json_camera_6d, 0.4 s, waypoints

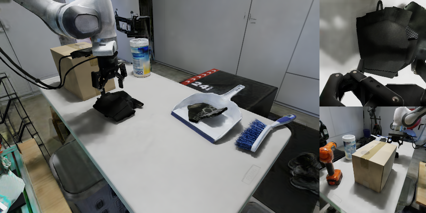R -192 -59 721, 1 85 53, 60 -43 67, 88. Camera 434, -3 -84 -54
{"arm": {"position": [-0.192, -0.059, 0.721], "rotation": [-0.796, -0.314, 0.517, 0.605, -0.425, 0.673], "gripper": 0.088}}

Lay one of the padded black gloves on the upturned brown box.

{"arm": {"position": [-0.201, -0.058, 0.720], "rotation": [-0.803, -0.295, 0.518, 0.595, -0.445, 0.669], "gripper": 0.088}}
